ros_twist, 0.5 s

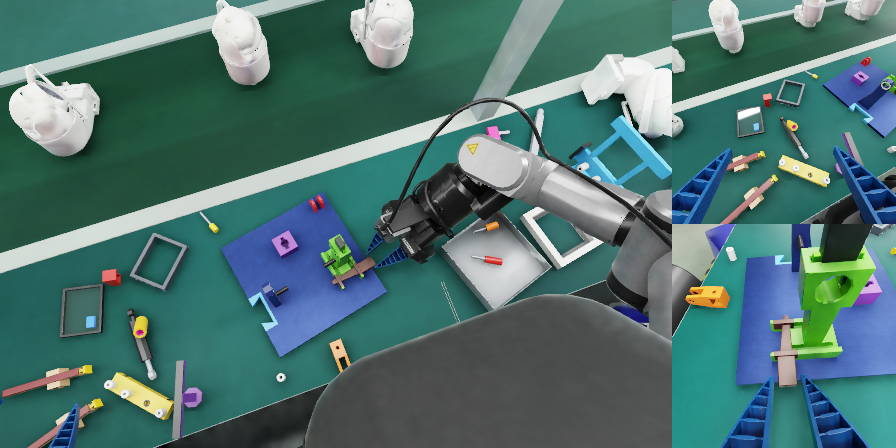R 335 -124 46, -15 69 -71, 98 21 -1, 26. L 242 405 237, 74 -33 -59, -39 -92 2, 101. Camera 144 23 878, 31 -11 -94, -33 -95 0

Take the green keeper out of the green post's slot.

right_twist: {linear: {x: 0.013, y: 0.009, z: 0.057}, angular: {x: 0.13, y: 0.04, z: 0.00}}
right_gripper: {position: 0.026}
left_twist: {linear: {x: 0.000, y: 0.000, z: 0.000}, angular: {x: 0.00, y: 0.00, z: 0.00}}
left_gripper: {position: 0.101}
